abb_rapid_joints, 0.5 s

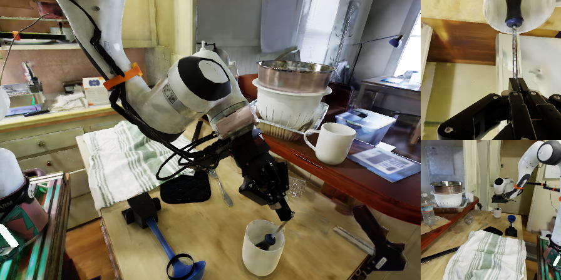R joints -6 12 -26 -123 -73 154 106, 539 -393 187, 20 -70 -68, 96 27 0, 5. Camera 276 -593 489, 40 79 -46, 90 -43 4
MoveAbsJ [-6.0,12.4,-26.5,-123.2,-72.7,153.9,106.0], vmax, fine, tool0;
g_MoveTo 5.4;

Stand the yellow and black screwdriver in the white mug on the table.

MoveAbsJ [-5.4,10.8,-26.2,-124.1,-72.2,152.4,105.9], vmax, fine, tool0;
g_MoveTo 35.5;
